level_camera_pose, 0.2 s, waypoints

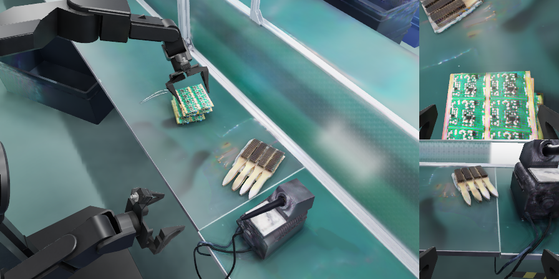R -94 736 402, 79 36 50, 54 -1 -84, 99. L -51 769 855, 37 70 -61, -92 17 -36, 99. Camera 863, 0 76 65, 100 0 0
R477684350579536550554499416099 L487692464537570439408517464099

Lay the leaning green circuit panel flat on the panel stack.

L487689463538566435408517464100
